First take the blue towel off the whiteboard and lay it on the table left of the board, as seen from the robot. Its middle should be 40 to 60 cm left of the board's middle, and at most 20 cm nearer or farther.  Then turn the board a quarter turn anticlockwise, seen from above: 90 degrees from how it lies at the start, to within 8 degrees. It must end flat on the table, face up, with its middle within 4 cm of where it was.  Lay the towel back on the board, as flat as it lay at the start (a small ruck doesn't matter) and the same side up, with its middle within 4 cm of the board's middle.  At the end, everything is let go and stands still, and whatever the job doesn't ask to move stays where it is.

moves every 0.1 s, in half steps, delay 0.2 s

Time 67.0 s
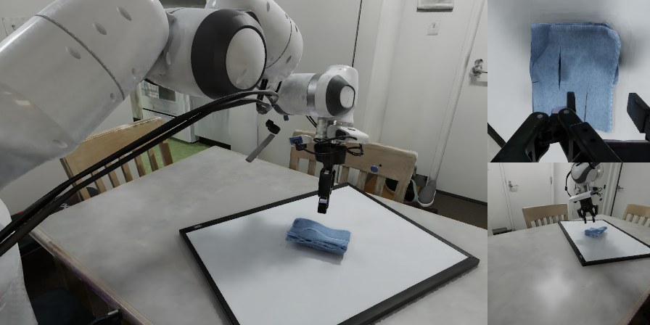C524 R552613426489594468531534589056e484510362

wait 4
R500518498
R500534498
R501546496
R504548499
R507544504
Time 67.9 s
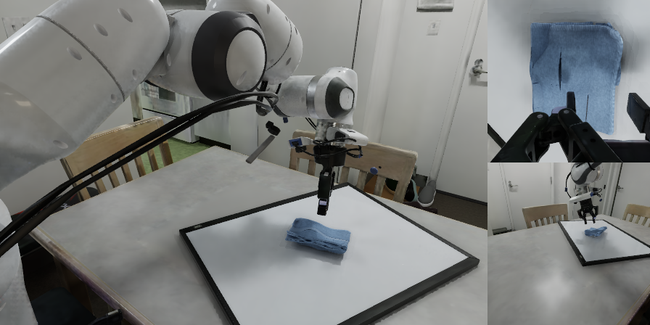C524 R552615426489594467531535589056e484511362

R507536506
R508528508
R508524508
R510522511
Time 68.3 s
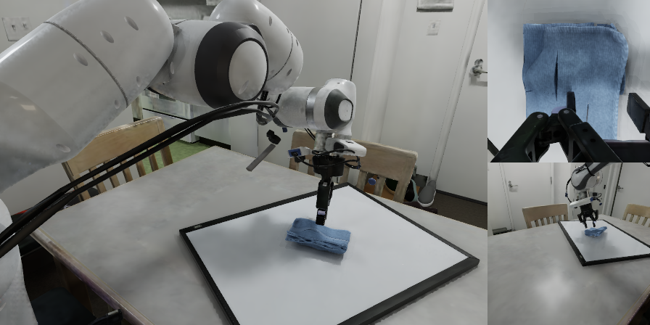C524 R551621424488593466530536588056e485514363

R510524511
R510522511
R510516509
R508512508
